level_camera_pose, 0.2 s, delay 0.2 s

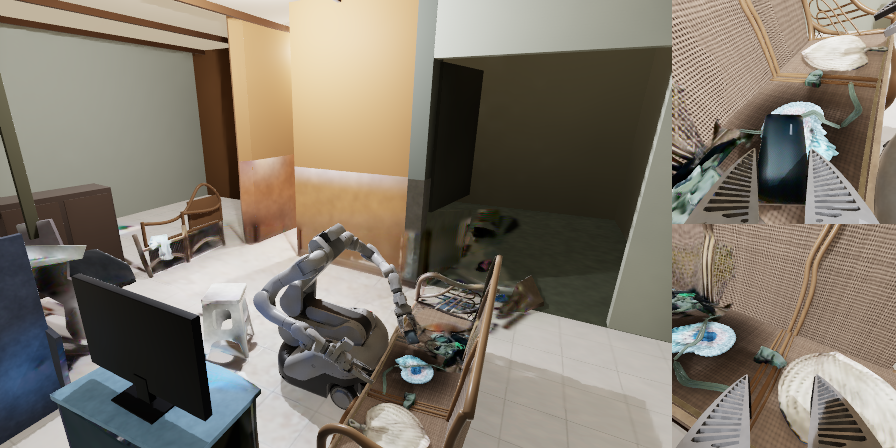R 161 1205 1410, 85 50 -16, -7 -19 -98, 79. L 423 1225 1780, 19 63 -75, -97 21 -7, 64. Camera 1359, 0 30 95, 100 0 0
R540801603585550484493481402079 L606806695519563425403521493064

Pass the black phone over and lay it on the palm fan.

R556794626584553511530471409093 L600800690500561421411536528023
